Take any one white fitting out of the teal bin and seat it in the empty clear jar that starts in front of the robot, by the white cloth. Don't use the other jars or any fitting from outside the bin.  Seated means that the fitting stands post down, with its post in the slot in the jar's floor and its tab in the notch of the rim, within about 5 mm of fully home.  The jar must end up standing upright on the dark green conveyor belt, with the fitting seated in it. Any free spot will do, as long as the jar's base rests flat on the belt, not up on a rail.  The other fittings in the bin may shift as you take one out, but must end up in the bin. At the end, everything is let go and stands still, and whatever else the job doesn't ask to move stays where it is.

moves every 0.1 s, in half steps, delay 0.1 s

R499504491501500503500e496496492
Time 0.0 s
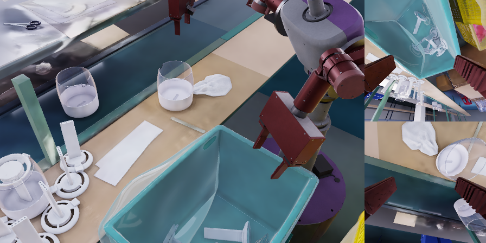C544 R499667563501600503461503408093e518615644 L552666383472596494528502404092e655551379

R491512468505500512500e486482472 L501502504
R488524439509498524500e474466443 L501502504
R485534415512496535500e466450416
R485540401510492543500e469438394
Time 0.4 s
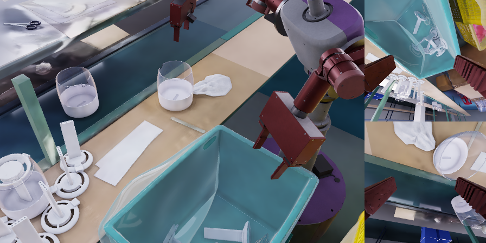C544 R497672554489599509461503408093e514610635 L552666383472596494528502404092e655551379

R489544389510486549500e477426375
R495542389507480552500e488422360
R502538394503474551500e505422359
R504536407500472546500e519428366
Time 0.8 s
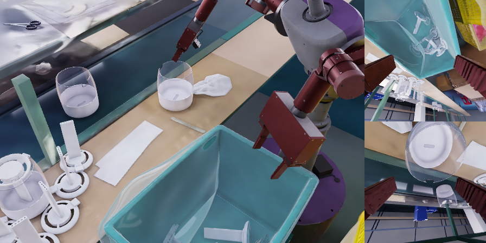C544 R496681532452587511470496405093e510595609 L552666383472596494528502404092e655551379

R511532419498470539500e530436373
R514528437499472531500e536448394
R512522456500478521500e532464420
R508510473499486510500e520480456
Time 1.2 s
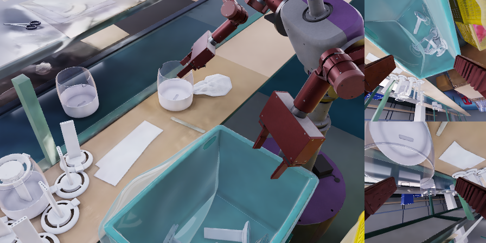C544 R498688516430572498492489401093e515583585 L552666384472596494528502404092e655551379

R504502489499494504500e509492484
hold
hold
hold
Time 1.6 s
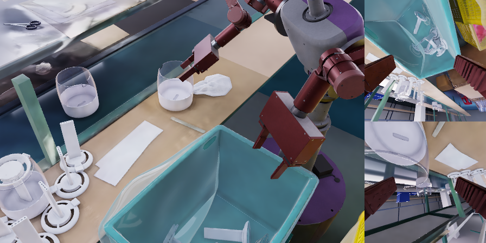C544 R499689514428569495497489401093e518581580 L552666384472596494528502404092e654551379

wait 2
L499506497e493498502
L490520491497500495500e468494509
L480538483493498489500e431490518
L472560476490500486500e399492527
L464582474486502483500e373498536
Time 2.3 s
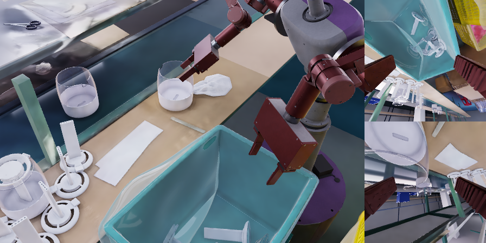C544 R499689514428569495497489401093e518581580 L549671381477597491528497404092e644550382

L462600475485504481500e348510544
L462616482486506479500e336528549
L462636488483510476500e321550557
L466652500483518476500e318574564
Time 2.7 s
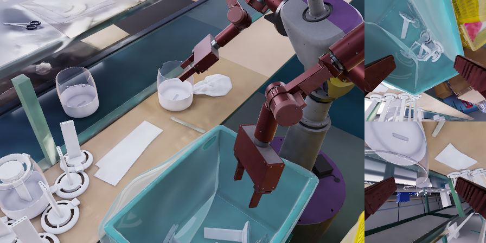C544 R499689514428569495497489401093e518581580 L540693376490598480524483404092e613554391

L474664517486522477500e329594570
L483670534488524479500e345612573
L491678554491528481500e360628578
L503670570496530480500e387630578
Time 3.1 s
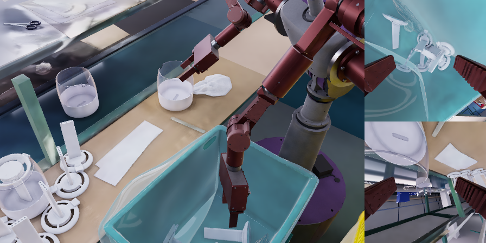C544 R499689514428569495497489401093e518581580 L534727381501596471504471404092e579574406

L515666585499530483500e408632578
L526652592502530486500e433622573
L531628589504526489500e455606563
L532606584506522489500e470588556
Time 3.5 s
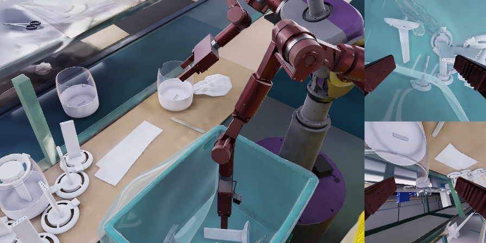C544 R499689514428569495497489401093e518581580 L537760398505595470480471406092e561599421

L530578564505516491500e484564539
L519544540503508497500e491538522
L510516516e498514508
L501502503
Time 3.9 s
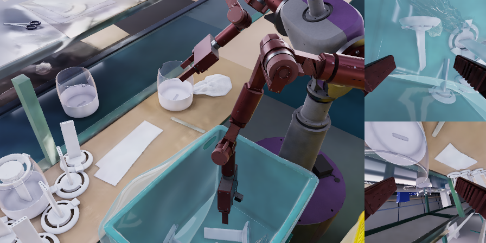C544 R499689514428569495497489401093e518581580 L541774410507596472471475408092e557612428

hold
hold
hold
L501512498500500500475
L503524497500498500475
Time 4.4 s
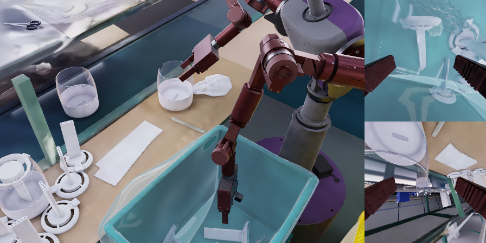C544 R499689514428569495497489401093e518581580 L541775410506596472470475408084e557612428

L504530495500498500491
L504528495e488526479
Re513486493 L504528495503498499500e489526476
Re515484492 L504528495
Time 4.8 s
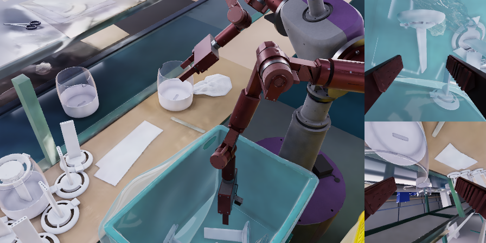C544 R499689514428569494497489401093e518581580 L542780409506596472471475408068e555617427

L503522497
L503522497500500500475
L504528495500498500475e491526481
L504530495500498500491e491528476
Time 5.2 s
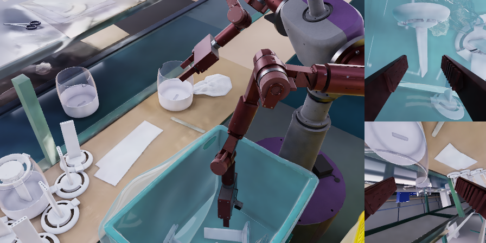C544 R498689514428569494497489401093e519579580 L542786408507596473471476407048e554622425

Re515484492 L503528497
Re518482491 L503528497502498501500
L504528495
L501520496
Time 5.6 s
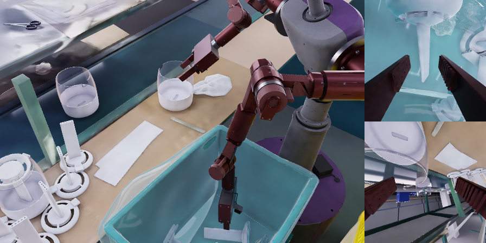C544 R498689514428569494497488401093e521578579 L543791407507596474473477407043e552627422

R492510499500500500460 L503518497
R484518497500500500460 L504520495
R482522496500500500468e503500484 L502522494e495522482
R482522496500500500483e505498483 L501522496e496522480
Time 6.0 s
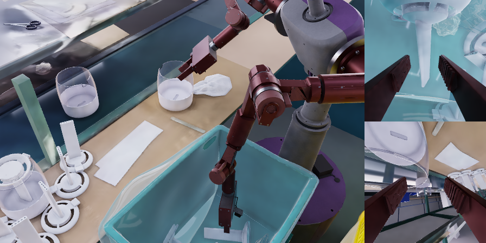C544 R496692514428569494497489401052e520579578 L543796406507596474473476407043e552631421

R482520498500500500493 L504522495
R485518500 L502518494
R484518499 L501520496
R482518498 L502526494
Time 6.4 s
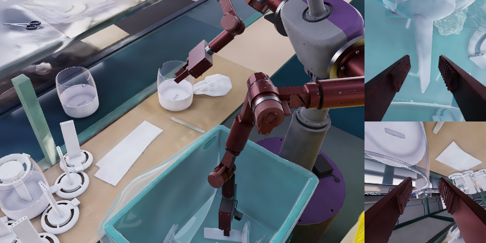C544 R493696513428569494497488401040e519580576 L544800405507596474473477407043e551636419

R482518498 L502528492
R480518498e502500486 L502526492
R488512498e507494485 L504518495
R494506498 L501510498
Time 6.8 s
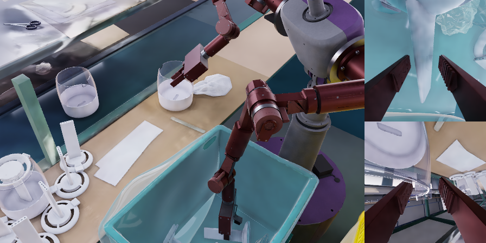C544 R489700513428569495497489401040e518582575 L544805404507596474473477407043e551641418

R494504500 L501506498e498508485
R496502501500500500484 L501500498500500500480e499500483
R500500500500500500484 L501494498500500500480
R500500500500500500483 L500492500500500500482
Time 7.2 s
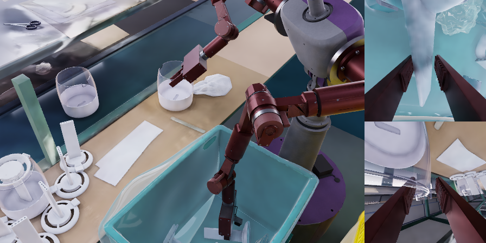C544 R488700513428569494497488401028e518581574 L544806404507596474473477407027e551642416

R500500500500500500487 L498492499500500500487
R500500500500500500482e511490491 L498496499500500500481
R500500500500500500485e509490490 L500498500500500500485
R500498500500500500494 L501500503500500500490
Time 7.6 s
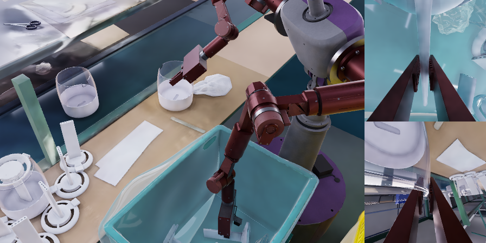C544 R488700513428569494497488401006e519581573 L543805403506596473472476407011e551641416

R500500500500500500494 L500500500500500500490
R500500500500500500494 L500500500500500500490
R500488500 L500490500
R500476500 L500480500
R500476500 L500480500
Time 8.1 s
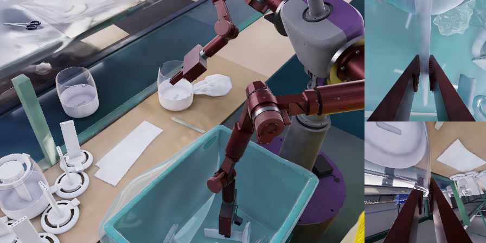C544 R488699513428570495496488401006e520579574 L544804403507596474473476407010e551640416

R498474499 L498480499
R500474500 L500478500
R500472500 L500476500
R500472500e522476509 L498476499e500478485
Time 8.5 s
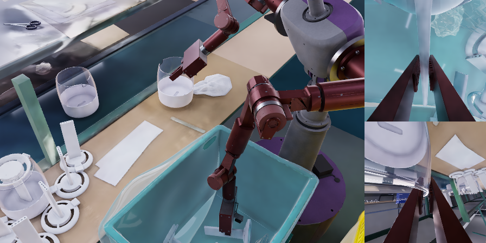C544 R488694513428570495496488401006e522576577 L544799403507596474473476407010e551635416

R500482500e518480502 L498486499e499488483
R498492499
hold
hold
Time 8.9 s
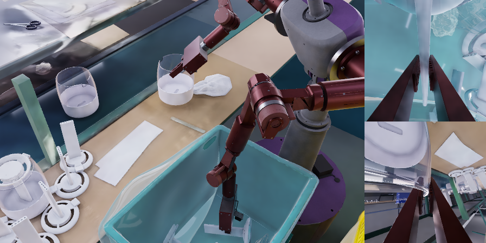C544 R489691513428570494496488401006e525574578 L544796403507596474473476407010e551633414

hold
R494498498500504500494e500502494
R479496500497514501494e491510489
R462494501495528503494e482522484
R448494505491542501494e472534476
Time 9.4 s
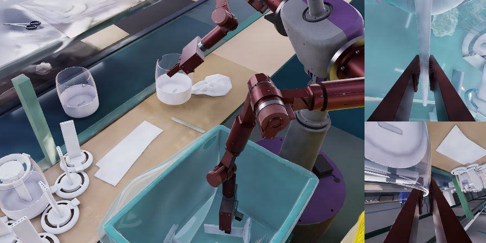C544 R485690513427569499488487402006e523575577 L544796403507596474473476407010e551633414

R444496510489552501494e469542473
R446500519492560499494e464552468
R452506527492566498494e463558465
R464512535495572496495e463564463
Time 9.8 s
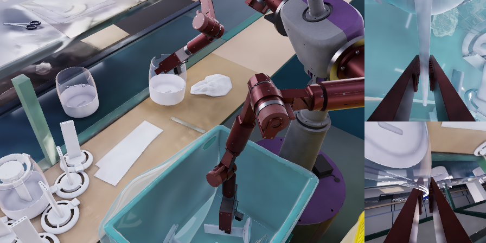C544 R473689516432569524450480416006e517585571 L544796403507596474473476407010e551633414

R481518540497574495495e464570461
R498520539500570494495e469568465
R509520538502568492495e472568468
R519520533505562491495e478566470
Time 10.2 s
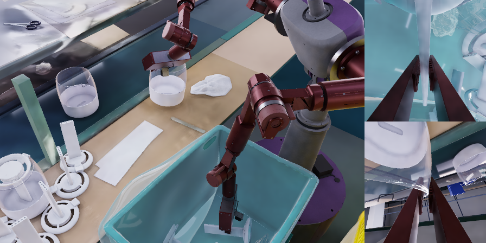C544 R470692525456571555413481454006e510598564 L544796403507596474473476407010e551633414

R524518529507554490495e483558474
R527516521507544490495e488548479
R523510514504532493495e492536487
R515506507504518495495e495520494
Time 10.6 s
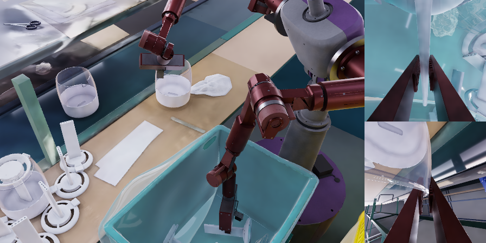C544 R474695530483570570401488489006e506609559 L544796403507596474473476407010e551633414

R505502504501506498495e499508497
hold
hold
hold
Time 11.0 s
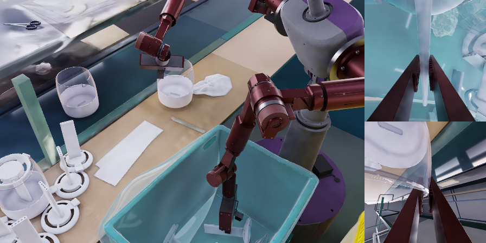C544 R476695531488570571401489494006e506612559 L544796403507596474473476407011e551633414

hold
R500512500
R501524498
R501516498
R500510500
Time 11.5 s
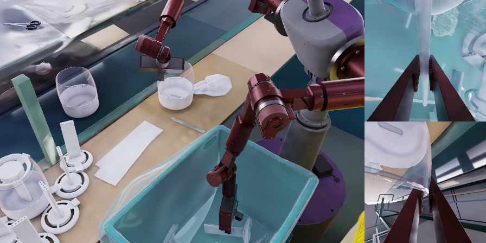C544 R476698530488570570401489494006e505613559 L544796403507596474473476407011e551633414

R499510502
R500510500
R500506500
R500502500500500500536
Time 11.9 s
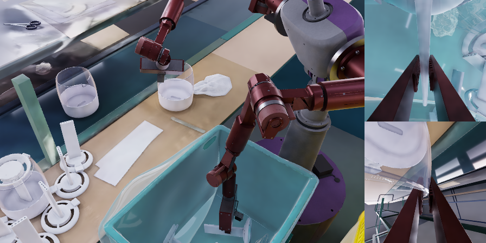C544 R476700530488570570401490494006e505614558 L544796403507596474473476407011e551633414

R500500500500500500536
R500500500500500500519
hold
hold
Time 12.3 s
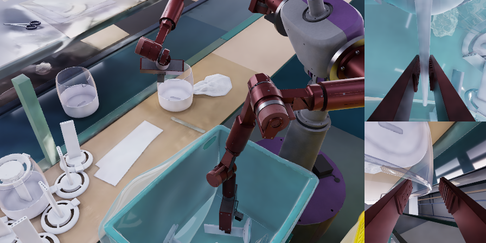C544 R476700530488570570401490494041e505614558 L544796403507596474473476407011e551633414

hold
R500492494
R502482486
R503478484
R502482488
R502484488
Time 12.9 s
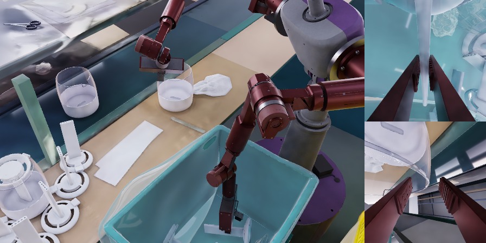C544 R476696528488570571401489494041e506613556 L544796403507596474473476407011e551633414

R503480484
R504476482
R503478484
R501488490
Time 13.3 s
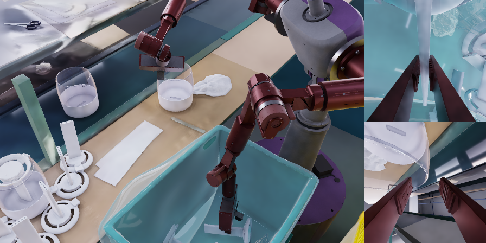C544 R477692525488570571401489494041e508612554 L544796403507596474473476407011e551633414

R501498496
hold
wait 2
R498498499500498500500e503496499
R492494491499488504500e506486502
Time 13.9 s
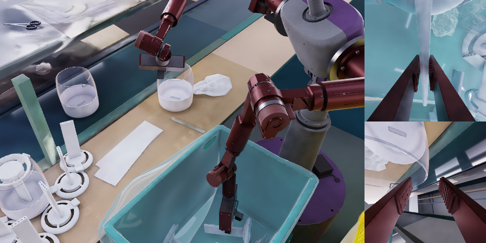C544 R477691524488570571401489494041e509610553 L544796403507596474473476407011e551633414

R485490481495476509500e509470505
R477484472491466514500e516452509
R475478465491456516500e522440511
R480474458493448517500e529432513
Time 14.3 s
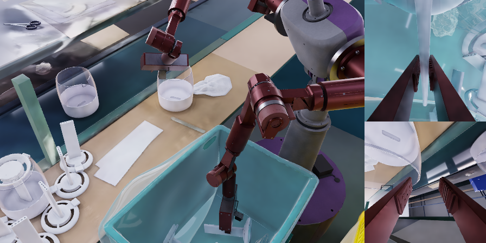C544 R474689519469571563405482475041e511603554 L544796403507596474473476407011e551633414

R487472454495442517500e537424516
R500474454498438514500e542422520
R514474456500432513500e549418524
R528482465503434509500e555420526
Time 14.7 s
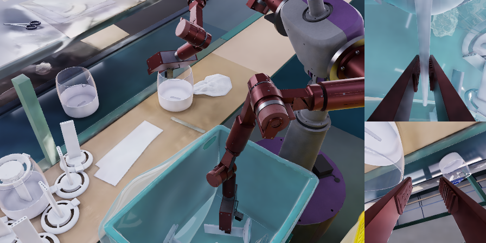C544 R473684509438568539428471437041e519588558 L544796403507596474473476407011e551633414

R542490473506436506500e559424527
R556498488510436503500e562426528
R564506503513440500500e564432531
R568516517515444498500e563440526
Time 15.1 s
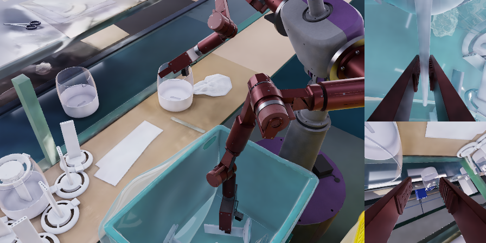C544 R483683505425565508467474409041e531572564 L544796403507596474473476407011e551633414

R568520530516452497500e560450523
R564522537516460497500e554458521
R552520535514470496500e543470516
R539516529509478497500e532478512
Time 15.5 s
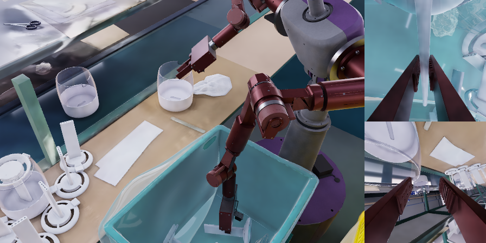C544 R497688511427568491499485401041e542562568 L544796403507596474473476407011e551633414

R523510520505488497500e520486509
R508504509e508494502
hold
hold
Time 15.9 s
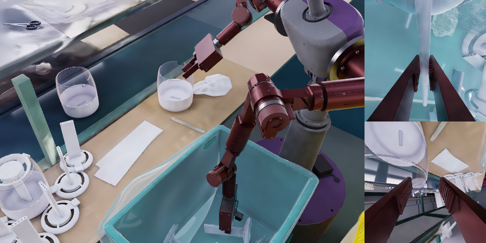C544 R501690514429569487506488401041e546560570 L544796403507596474473476407011e551633414

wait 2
R492508499
R482516496
R480520496
R480520496
R482520496e466522495
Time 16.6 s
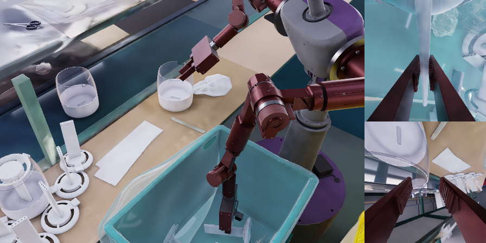C544 R497693514429569487506488401041e543562568 L544796403507596474473476407011e551633414

R482518496e464522501
R484520497
R482520496
R480520496
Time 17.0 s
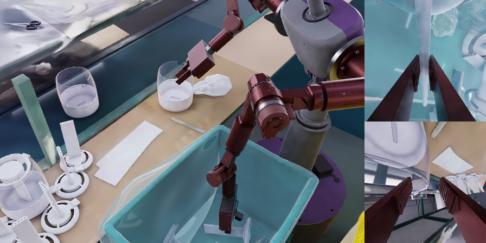C544 R494697513429569487507488401041e537566567 L544796403507596474473476407011e551633414

R482518496e470522501
R488512498e473520506
R494508500
R496504501
